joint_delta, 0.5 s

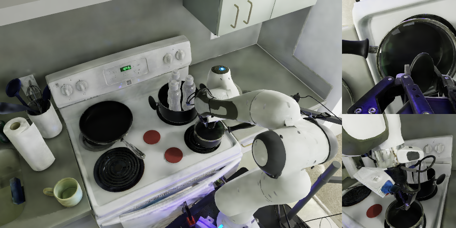R joints -9 -24 -16 -151 -8 129 5, 362 -171 106, 1 0 -100, 42 91 0, 36. Camera -173 477 1147, 51 -39 -76, -61 -79 0

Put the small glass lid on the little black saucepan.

R502500498505502492497525
